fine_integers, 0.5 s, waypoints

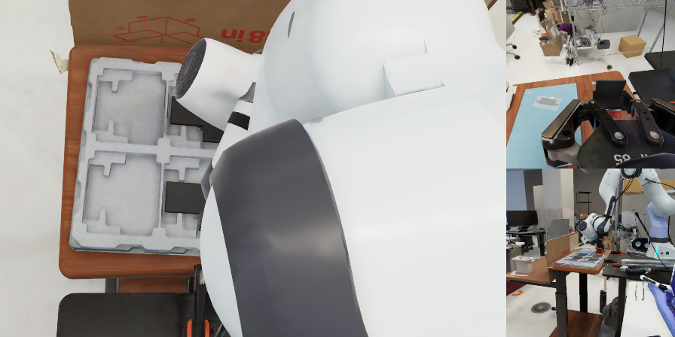R 454 -155 89, -17 -85 -49, -98 20 0, 43. Camera 148 200 851, 38 -19 -91, -9 -98 16
45363,-15504,8914,13872,-17014,8144,4331

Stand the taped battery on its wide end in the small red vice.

45596,-15669,8378,13775,-17003,8205,313
